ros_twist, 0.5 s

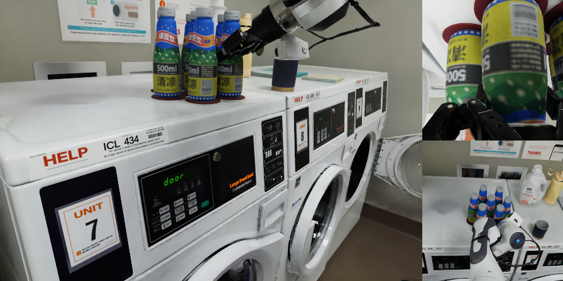R 682 -186 106, 81 4 -58, -5 100 0, 63. Camera 202 432 145, 61 -72 -33, -75 -66 5

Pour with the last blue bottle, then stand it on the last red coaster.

twist: {linear: {x: 0.000, y: 0.000, z: -0.001}, angular: {x: 0.00, y: 0.00, z: 0.00}}
gripper: {position: 0.085}
